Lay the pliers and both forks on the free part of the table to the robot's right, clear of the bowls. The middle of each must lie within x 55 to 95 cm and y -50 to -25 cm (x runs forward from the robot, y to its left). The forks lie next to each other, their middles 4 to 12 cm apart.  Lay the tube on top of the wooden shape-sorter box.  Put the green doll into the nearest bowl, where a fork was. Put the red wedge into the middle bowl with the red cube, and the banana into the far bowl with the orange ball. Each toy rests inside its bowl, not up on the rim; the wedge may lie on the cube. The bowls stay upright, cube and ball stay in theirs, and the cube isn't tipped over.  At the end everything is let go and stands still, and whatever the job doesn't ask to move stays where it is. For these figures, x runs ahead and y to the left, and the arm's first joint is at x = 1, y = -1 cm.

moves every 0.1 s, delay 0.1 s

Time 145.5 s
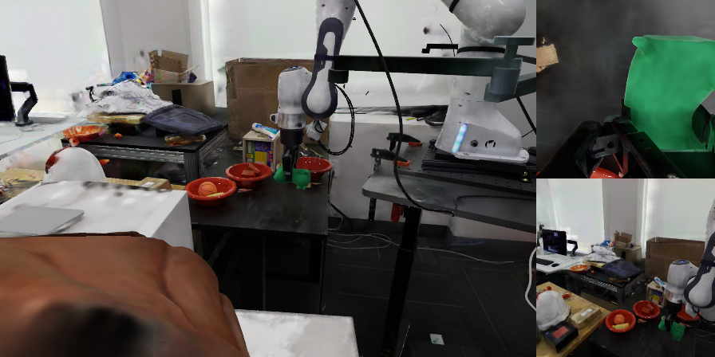C523 R521618530503600500472501404055e570455516

R513483534500500503490
R513484535
R511486535
R509488535
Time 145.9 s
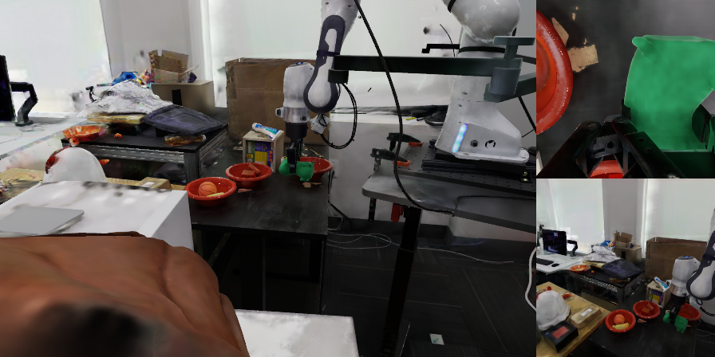C523 R525616542502600500472501404055e574453524

R507488537
R505487539
R505487541
R506488541
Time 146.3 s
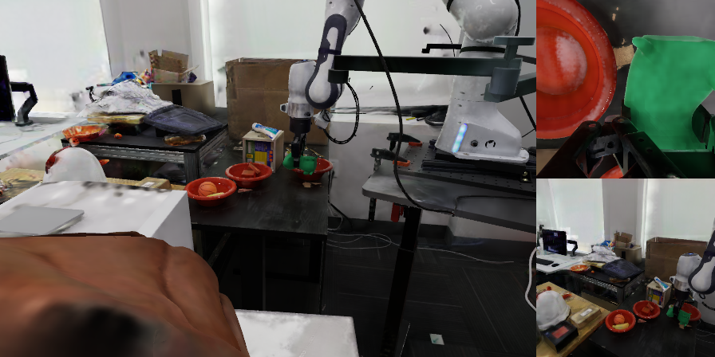C523 R528615554501600500472501404055e578453530

R508489540
R509490539
R510492538
R510493538
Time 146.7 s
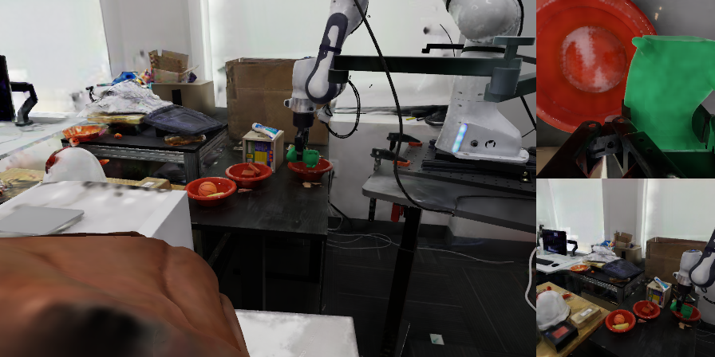C523 R532614567501600500471501404055e583453537

R510495538
R509496535
R504498526499500501490
R502501521
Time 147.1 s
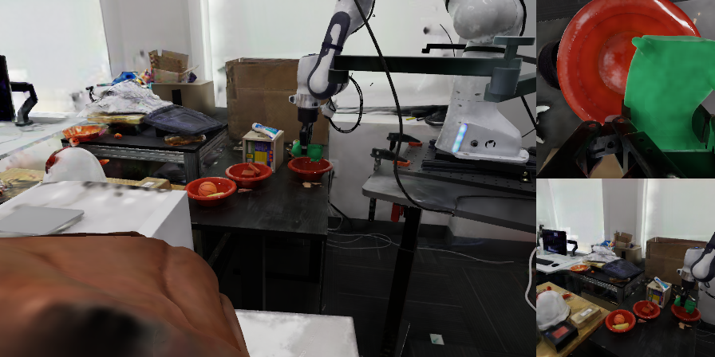C523 R537613579501600500471501404054e587453542

R500504517e502507507
R500506516e500508506
R499506514
R497504510
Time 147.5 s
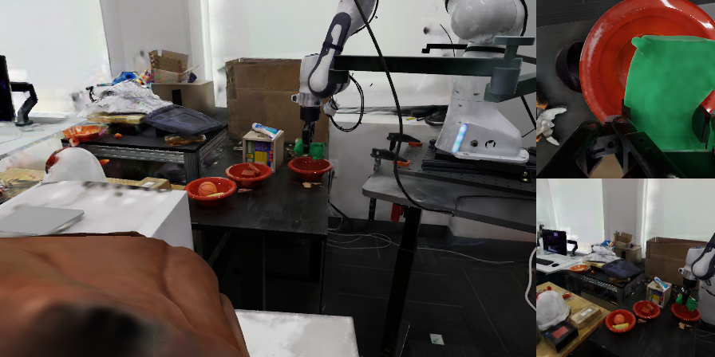C523 R539613584501600500472500404054e589454545

R497505505
R497506501
R498508499
R498508499
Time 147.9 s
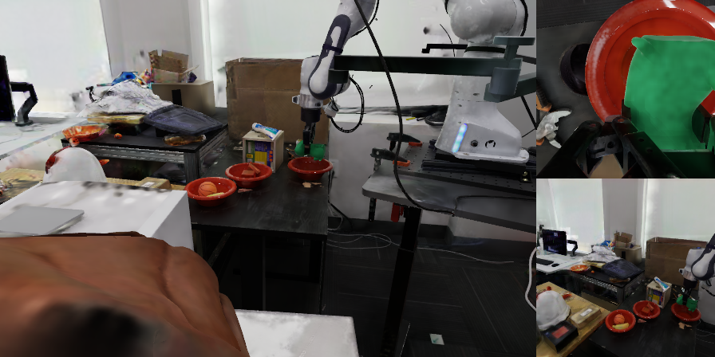C523 R540615585501600499472500404054e590456546

R498509499
R496506501
R495504503502502502490
R494502504502502502490
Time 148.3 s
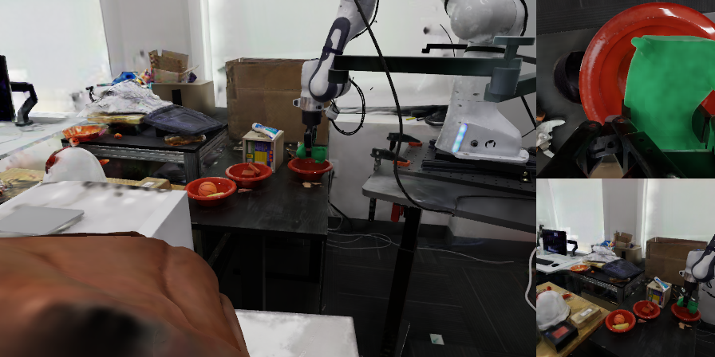C523 R541617584503600498472499404054e589457547

R493500505502502502490
R493500504502502503490
R492500504502501503490
R494500503
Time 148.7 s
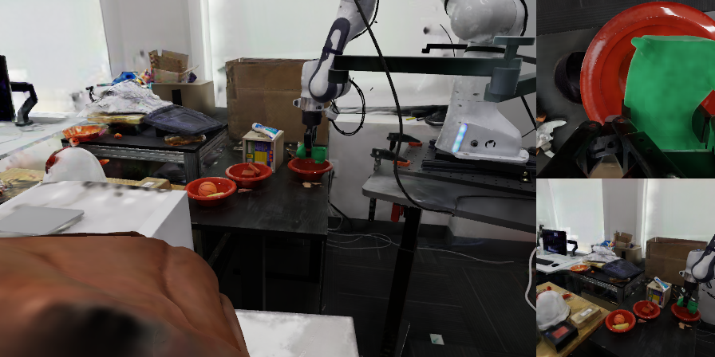C523 R541617584502600498471499404054e589457547

R496501501
R498501500
R499500500
hold
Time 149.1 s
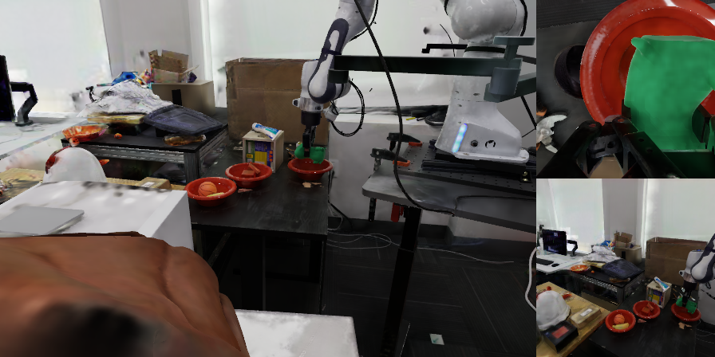C523 R540618585500600500471500404054e588458546

hold
hold
hold
hold
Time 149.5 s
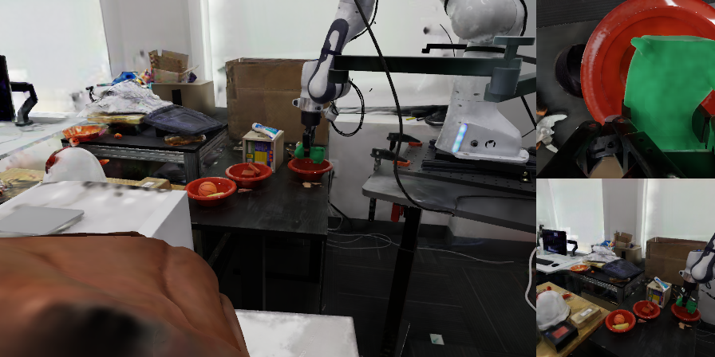C523 R540618585500600500471500404054e588458546

hold
R498511500
R496519500
R496522500
R496525500
R497524500
R498521501
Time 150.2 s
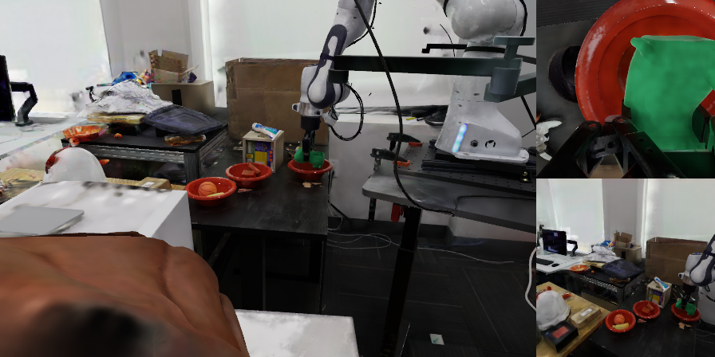C523 R539623585500600499471499404054e586462548

R498517501
R498514501
R498512501
R498510501
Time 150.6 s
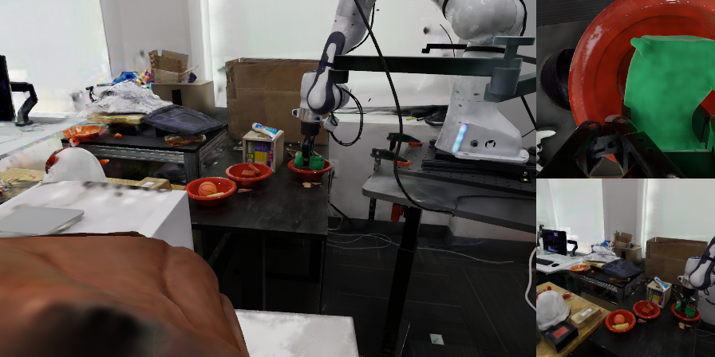C523 R539628584500600499471499404054e585466549

R500504499
R502499497
R502498497501499499530
R503498497501499499530
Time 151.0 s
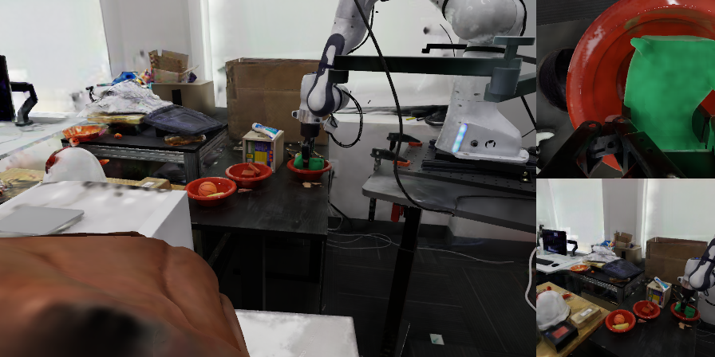C523 R539629585500600499471499404054e585467549

R503499497500499499530
R503498497500500499522
R503498497500500500513
R503498497
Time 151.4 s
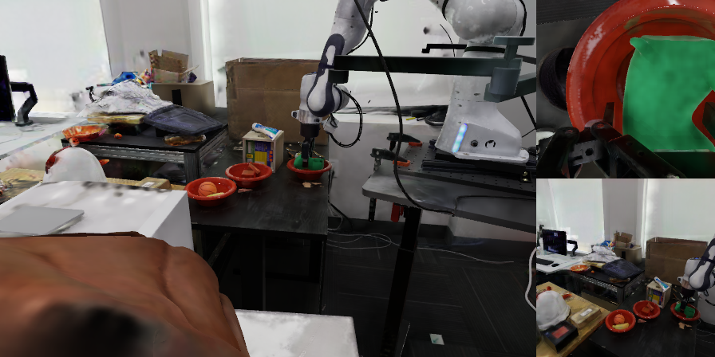C523 R539629584500600500472500404082e584467549

R503498497
R503498497
R502498498
R501498499
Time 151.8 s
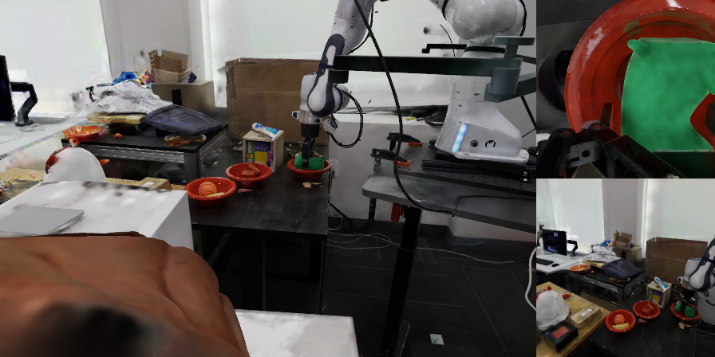C523 R540629584500600500472500404084e584467549

R501497499
R501497500
R501497500
R500498500
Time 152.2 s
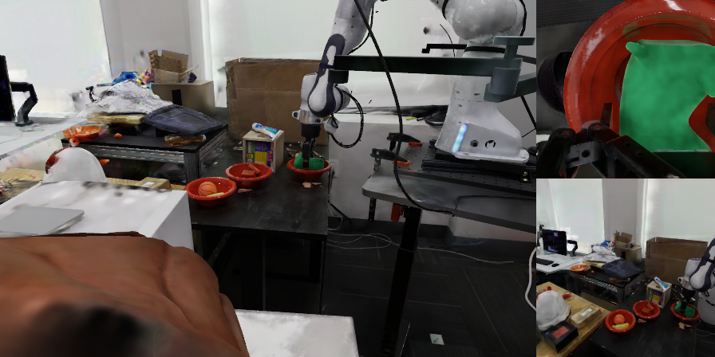C523 R540629584500600500472500404084e584467549

hold
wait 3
R503488497
R507475493
R508461492
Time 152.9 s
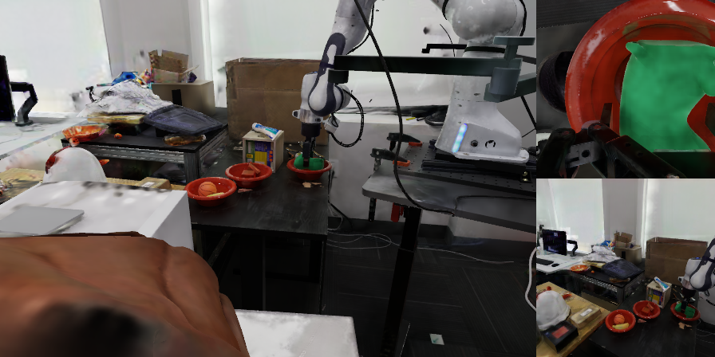C523 R540628584500600500472500404084e585465548

R509452492
R508449493
R509450492
R510453491
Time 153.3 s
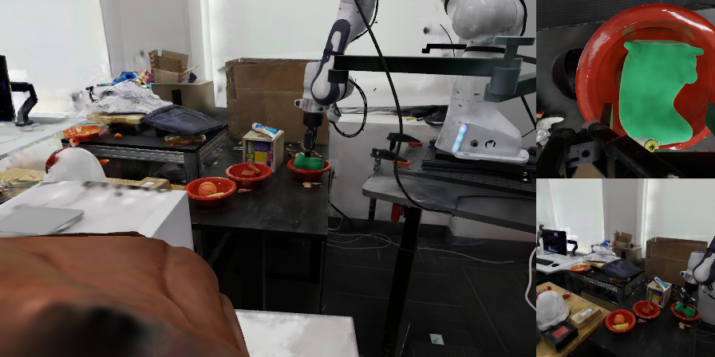C523 R541616583499600502472501404084e588456545

R511456490
R511459492498501498500
R510462493498501498500
R506470496
